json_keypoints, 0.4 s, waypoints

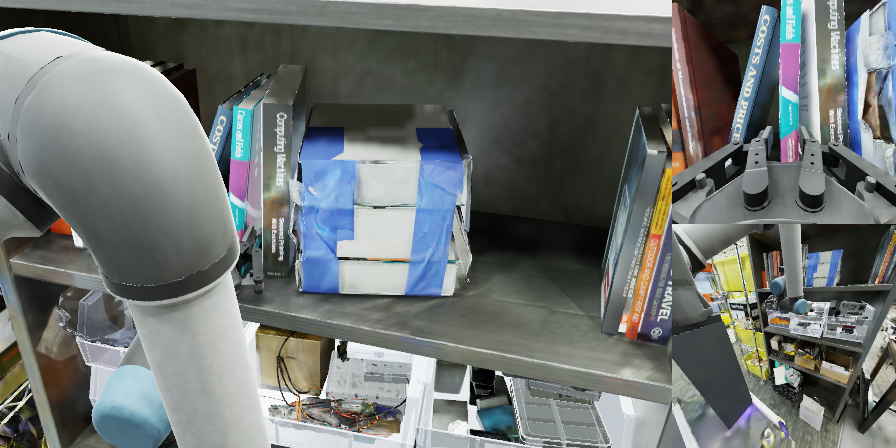R 664 1 61, 97 17 17, 19 -97 -11, 34. Camera 45 -403 460, 82 34 -47, 38 -92 0
{"arm": {"points": [547.1, -19.9, 40.5, 658.4, 26.8, 64.0, 668.7, -25.4, 57.9]}}

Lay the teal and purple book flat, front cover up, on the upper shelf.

{"arm": {"points": [558.5, -13.9, 39.4, 669.9, 32.7, 62.9, 680.1, -19.5, 56.9]}}
